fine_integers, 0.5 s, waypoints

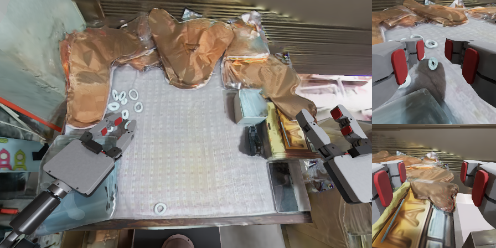R 544 -459 148, 98 11 -19, 11 -99 -3, 106. L 569 177 40, 82 -45 -34, -49 -87 -3, 45. Camera 329 0 623, 36 -6 -93, -4 -100 5
54449,-45866,14820,-23510,-1053,-19408,10600,56882,17676,4003,22877,-6312,16194,4452

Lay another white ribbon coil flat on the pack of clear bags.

54508,-45976,15013,-23492,-1030,-19316,10577,56812,18056,1712,22562,-6518,16194,4255
